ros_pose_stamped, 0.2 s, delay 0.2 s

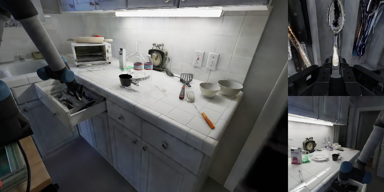R 400 229 100, 19 -18 -97, 98 6 18, 12. Camera 67 -769 620, 64 61 -47, 70 -72 2
pose: {position: {x: 0.4000, y: 0.2292, z: 0.1005}, orientation: {x: 0.684, y: 0.717, z: -0.001, w: 0.131}}
gripper: {position: 0.0123}

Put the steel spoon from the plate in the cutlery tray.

pose: {position: {x: 0.4015, y: 0.2279, z: 0.0900}, orientation: {x: 0.683, y: 0.718, z: -0.002, w: 0.132}}
gripper: {position: 0.0000}
